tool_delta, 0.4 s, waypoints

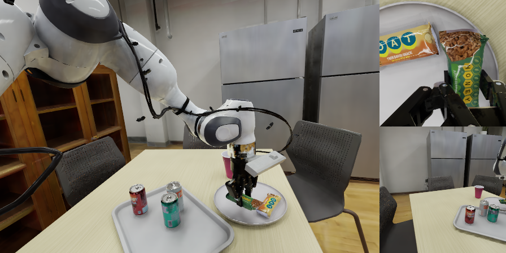R 145 411 558, 1 100 0, -83 0 -56, 39. Camera 474, -2 23 97, 100 10 0

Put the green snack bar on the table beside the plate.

R413489497499499551499
